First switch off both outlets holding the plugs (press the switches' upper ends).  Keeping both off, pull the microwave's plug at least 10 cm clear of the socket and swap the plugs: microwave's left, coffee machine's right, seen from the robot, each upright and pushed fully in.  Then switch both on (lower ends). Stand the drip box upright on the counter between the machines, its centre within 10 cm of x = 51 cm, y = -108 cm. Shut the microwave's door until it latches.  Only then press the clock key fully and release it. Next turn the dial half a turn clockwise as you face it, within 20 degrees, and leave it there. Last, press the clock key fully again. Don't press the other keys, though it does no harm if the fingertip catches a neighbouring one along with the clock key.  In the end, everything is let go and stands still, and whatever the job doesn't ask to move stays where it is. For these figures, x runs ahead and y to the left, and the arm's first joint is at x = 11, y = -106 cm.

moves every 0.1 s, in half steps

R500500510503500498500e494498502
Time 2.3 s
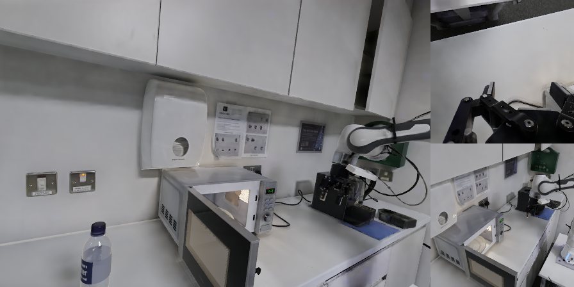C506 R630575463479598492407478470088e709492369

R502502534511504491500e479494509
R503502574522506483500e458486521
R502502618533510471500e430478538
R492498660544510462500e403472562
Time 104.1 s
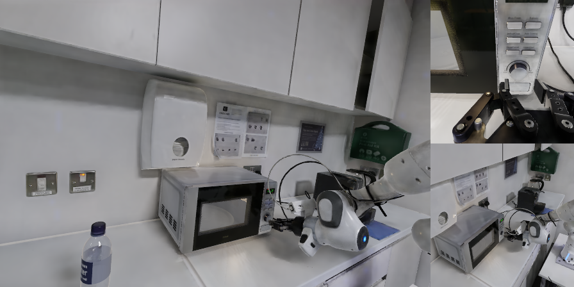C506 R574600465451531581585500552046e663503357

hold
hold
hold
hold
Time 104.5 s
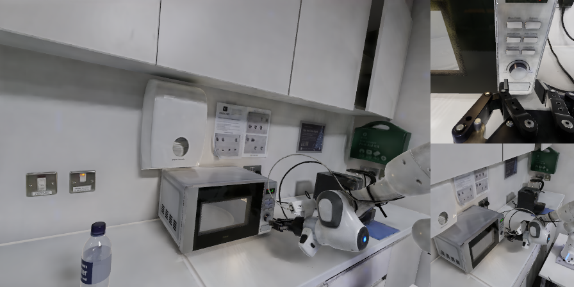C506 R574600465451531581586500551047e663503356

hold
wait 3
R495500509
R489500519
R484500528
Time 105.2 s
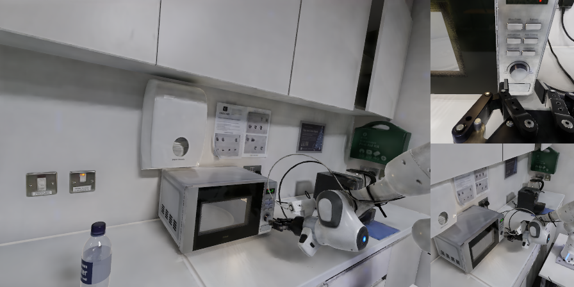C506 R574600466451531582586500551047e662504356

R482502535
R479504537
R476504537
R478504527
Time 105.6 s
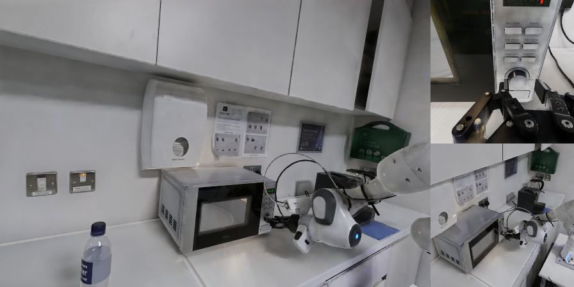C506 R572600470453531583587500550047e659504358

R482504517
R486504508497494500500
R490504503497494500500
R490506503497494500500
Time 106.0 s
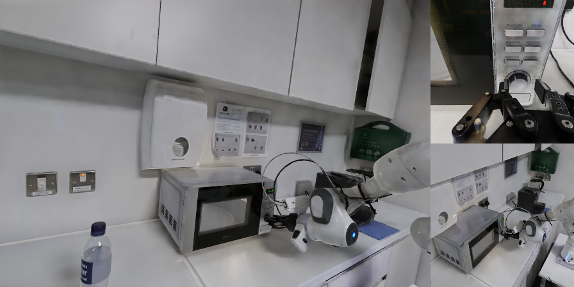C506 R571599471453531583587499550047e658504360

R491506502498494501500
R492504503
R495500504
hold
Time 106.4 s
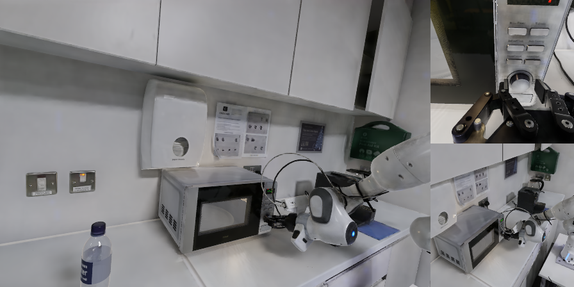C506 R570600472451531581585499552047e658503363

hold
hold
hold
hold
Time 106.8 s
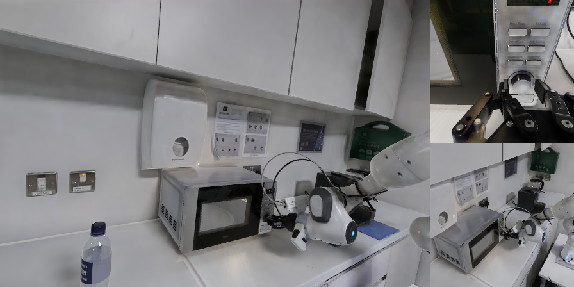C506 R570600472450531581585501552047e658502364

hold
hold
R504500502
R504500502502502499460
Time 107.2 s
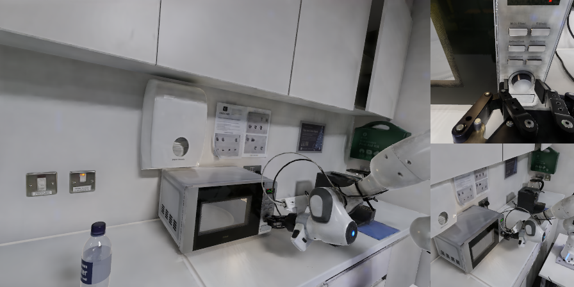C506 R570600472450531581585501552045e658502364

R504500502502502499460
R504500502502502499460
R503500500500502500466
R502500499500500500471
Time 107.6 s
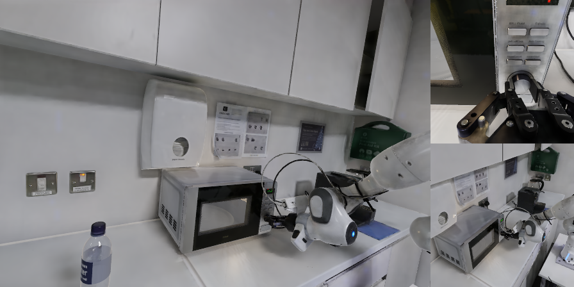C506 R570600472450531581585500552030e658502363

R502500499500500500471
R502500499500500500471
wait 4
R502500499498500507490
R500500500496502514490
R500500500490502526490
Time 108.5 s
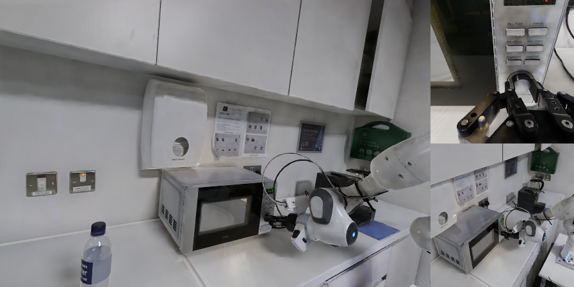C506 R570600472450530581586504552030e658502364

R500502500486500534490
R500502500482502548490
R500502500476502557490
R500502500473504562490
